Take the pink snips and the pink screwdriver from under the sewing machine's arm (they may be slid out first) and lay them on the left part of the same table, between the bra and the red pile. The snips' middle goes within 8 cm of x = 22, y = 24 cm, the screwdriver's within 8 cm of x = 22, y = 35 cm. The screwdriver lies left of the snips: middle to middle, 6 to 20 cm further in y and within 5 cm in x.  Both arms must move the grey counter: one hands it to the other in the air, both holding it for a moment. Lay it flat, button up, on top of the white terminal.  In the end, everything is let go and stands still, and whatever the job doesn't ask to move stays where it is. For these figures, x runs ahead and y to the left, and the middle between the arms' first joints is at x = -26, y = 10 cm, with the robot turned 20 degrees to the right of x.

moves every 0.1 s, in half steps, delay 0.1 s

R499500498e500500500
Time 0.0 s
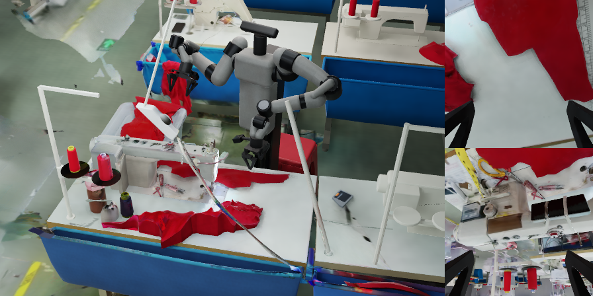C536 R448819796472583452584498446089e459816889 L534870730499600496554504584089e610784748

R492504495e499500498
R486508493500502500500e495500496
R480510487501504497500e491500494
R476512482e489498490
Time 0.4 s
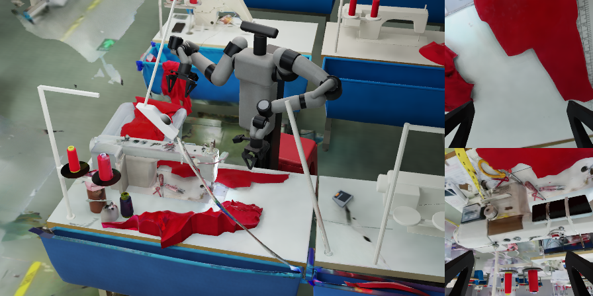C536 R447821795472584453584497446089e459816889 L534870730499600496554504584089e610784748

R472516478499504498500e486498490
R468520476499506498500e484498486
R466522472502506499500e480496484
R463524469502506499500e478494481
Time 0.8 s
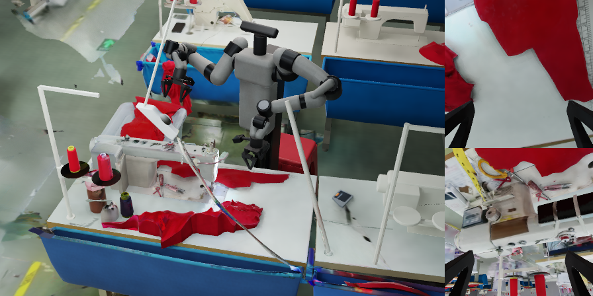C536 R441825791473585454582495442089e456816887 L534870730499600496554504584089e610784748

R461528465e478494481
R460530464501504502500e477492479
R463534464e477490479
R462534463501502502500e476488477
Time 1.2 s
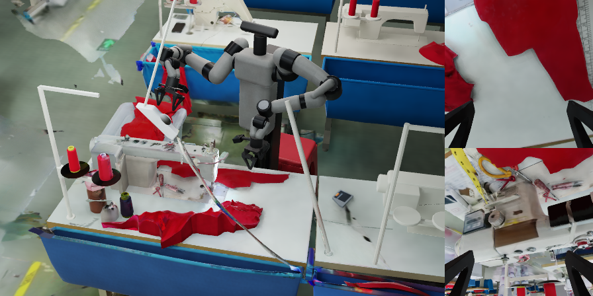C536 R433833785473586457579494439089e452815883 L534870730499600496554504584089e610784748

R465538463502502503500e478488476
R465536463e478486476
R467536464502498506500e478484476
R471540466504496507500e477482475
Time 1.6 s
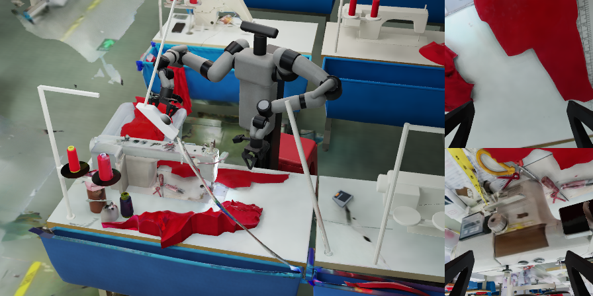C536 R426843778472587459579496438089e448813879 L534870730499600496554504584089e610784748

R472536468504496509500e479480475
R477532467502494511500e482478479
R481536470502492511500e484478479
R485534474502490511500e485478481
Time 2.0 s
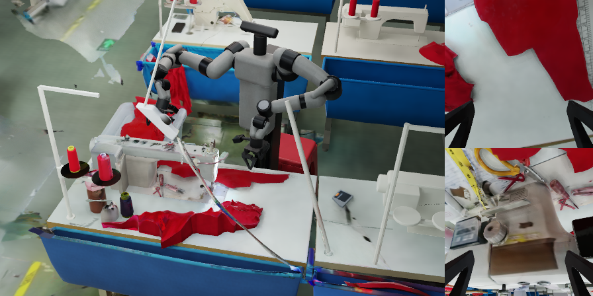C536 R422853772470587462580501441089e444810874 L534870730499600496554504584089e610784748

R488530477502488511500e486476483
R493530481502486511500e489474483
R496528483501484513500e490474485
R500526486501482513500e491474487
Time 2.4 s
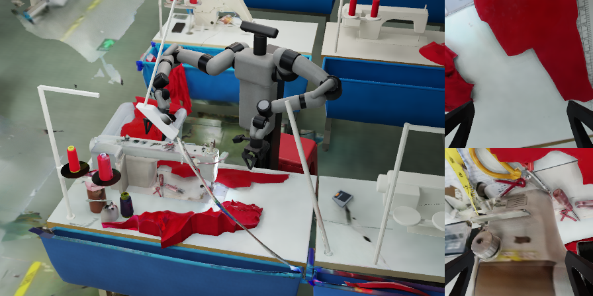C536 R421862769469587461585507448089e442806871 L534870730499600496554504584089e610784748

R508524490502482511500e494474487
R507520493502482511500e495474489
R509518496502480511500e496476491
R513518499504480509500e497476492
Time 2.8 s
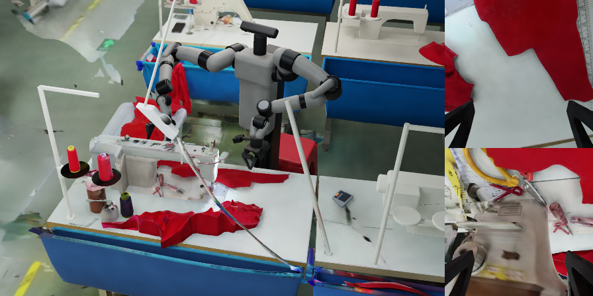C536 R423870768468586460590514459089e441802868 L534870730499600496554504584089e610784748

R516514499503480508500e500476493
R516510499501480509500e500478496
R513508501501482509500e501480497
R519512507503482505500e502480499
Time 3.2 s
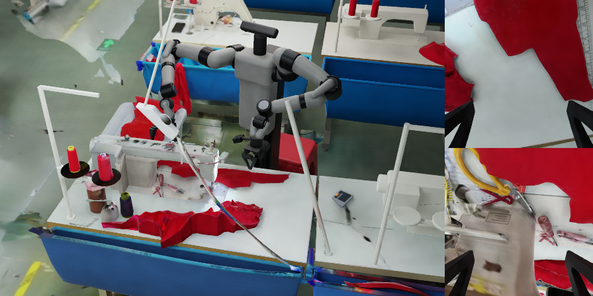C536 R428875769470586458594519472089e441798867 L534870730499600496554504584089e610784748

R518508505500482504500e502482499
R509502503499486506500e503484501
R512504507500488504500e503486501
R512504507502490503500e502488499
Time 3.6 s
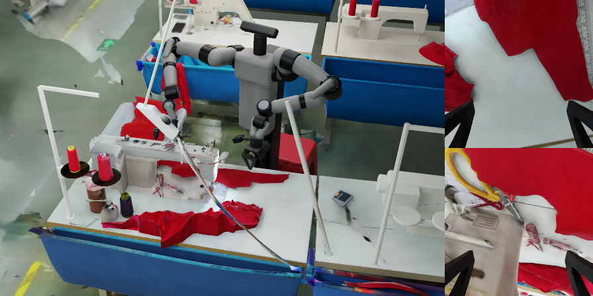C536 R432878771473586456596521483089e441795867 L534870730499600496554504584089e610784748

R507500503502492503500e502490499
R499496498e502494499
R498494497e500498500
hold
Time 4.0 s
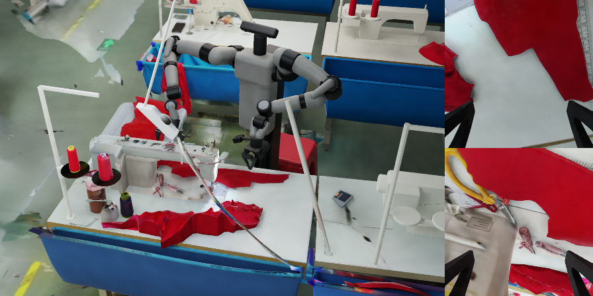C536 R434878772474586456597523487089e441794867 L534870730499600496554504584089e610784748

hold
hold
hold
hold
R498506494498498501460 L512494497499498498500
